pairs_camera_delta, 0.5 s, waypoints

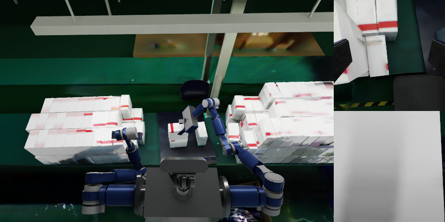R 85 123 1373, -45 55 71, -11 -82 57, 61. L -214 155 1274, 5 13 99, 100 4 -6, 85. Camera 1449, -2 -57 -82

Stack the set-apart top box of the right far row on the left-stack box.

R: position x=-1 y=-1 z=+1 rotation rx=+0.2 ry=-0.1 rz=+0.0 grip=+19 | L: position x=+0 y=+0 z=+0 grip=+1
